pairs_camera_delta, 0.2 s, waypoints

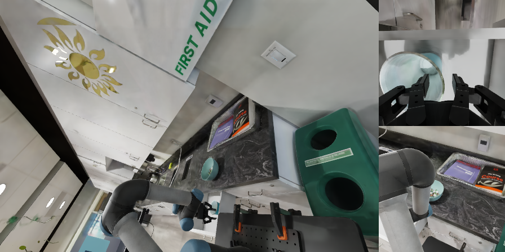R 173 616 1060, 90 32 29, -12 83 -54, 38. Camera 767, -88 -42 -22

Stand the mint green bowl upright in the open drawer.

position x=-32 y=-15 z=-10 rotation rx=-0.8 ry=-0.4 rz=-0.2 grip=+1
